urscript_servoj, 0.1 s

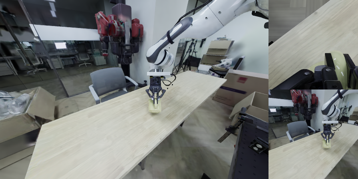R joints -24 52 20 -87 11 100 36, 540 32 118, -52 50 -70, 72 70 -4, 16. Camera 292 397 459, 68 -53 -50, -62 -79 -1
servoj([-0.4156, 0.9035, 0.3458, -1.5200, 0.1850, 1.7414, 0.6234])
rq_move(208)

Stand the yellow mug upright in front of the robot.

servoj([-0.3889, 0.7982, 0.3440, -1.6862, 0.1303, 1.8958, 0.5903])
rq_move(255)
